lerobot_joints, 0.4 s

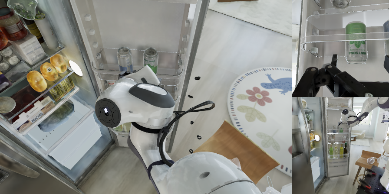R joints -40 13 22 -101 -79 149 87, 713 -322 1199, 54 -67 -50, 78 62 1, 79. Camera 299 -35 1710, 50 -35 -79, -58 -82 0
{"j1.pos": -40.2, "j2.pos": 13.0, "j3.pos": 21.7, "j4.pos": -101.3, "j5.pos": -78.5, "j6.pos": 148.7, "j7.pos": 87.1, "grip.pos": 90}

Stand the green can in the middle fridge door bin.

{"j1.pos": -40.4, "j2.pos": 12.9, "j3.pos": 23.5, "j4.pos": -96.4, "j5.pos": -70.9, "j6.pos": 146.3, "j7.pos": 77.4, "grip.pos": 89}
